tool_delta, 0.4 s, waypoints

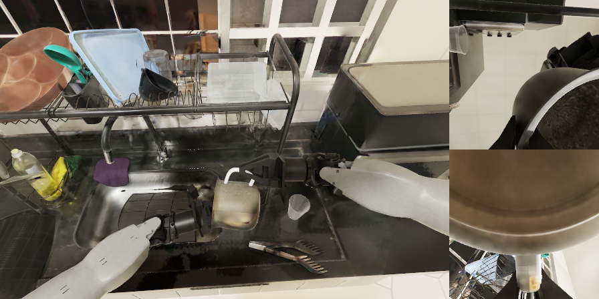R 49 443 326, -100 5 3, -5 -60 -80, 9. L 11 579 285, 97 -10 24, -11 -99 1, 9. Base. Head 0 49. Camera 786, 0 75 66, 100 0 0

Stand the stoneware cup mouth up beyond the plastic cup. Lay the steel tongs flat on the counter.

R495503497498499499527 L502499498498501498491 B500500500
